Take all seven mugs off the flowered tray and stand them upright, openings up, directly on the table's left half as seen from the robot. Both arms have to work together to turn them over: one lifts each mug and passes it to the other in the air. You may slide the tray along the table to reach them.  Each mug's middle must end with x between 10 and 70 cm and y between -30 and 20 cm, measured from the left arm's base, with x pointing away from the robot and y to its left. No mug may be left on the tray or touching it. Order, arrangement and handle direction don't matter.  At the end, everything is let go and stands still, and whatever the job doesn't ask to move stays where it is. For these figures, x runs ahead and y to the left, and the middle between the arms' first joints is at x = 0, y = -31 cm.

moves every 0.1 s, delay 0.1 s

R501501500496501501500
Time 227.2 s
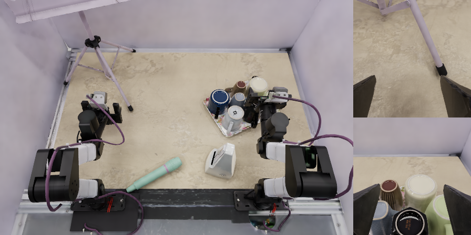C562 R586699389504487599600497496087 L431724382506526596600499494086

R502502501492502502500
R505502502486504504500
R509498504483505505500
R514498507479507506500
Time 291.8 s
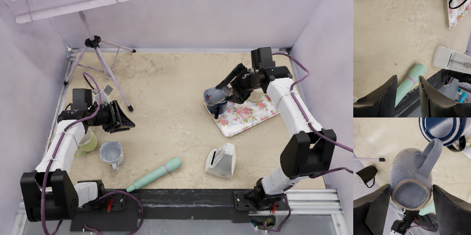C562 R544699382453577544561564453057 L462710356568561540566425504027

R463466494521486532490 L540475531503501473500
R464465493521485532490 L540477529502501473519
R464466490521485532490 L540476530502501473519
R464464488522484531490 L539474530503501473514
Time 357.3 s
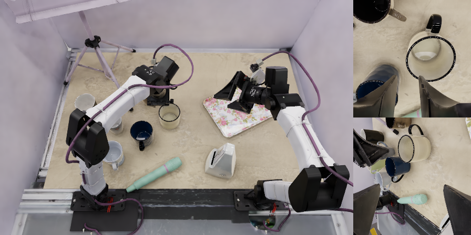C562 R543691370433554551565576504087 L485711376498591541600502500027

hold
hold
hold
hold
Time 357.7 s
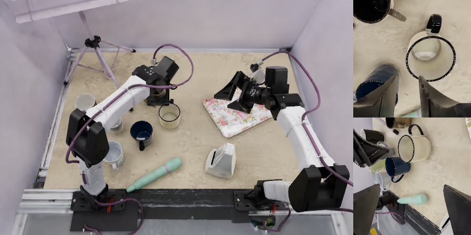C562 R543691370433554551565576504087 L485711376498591541600502500027

done
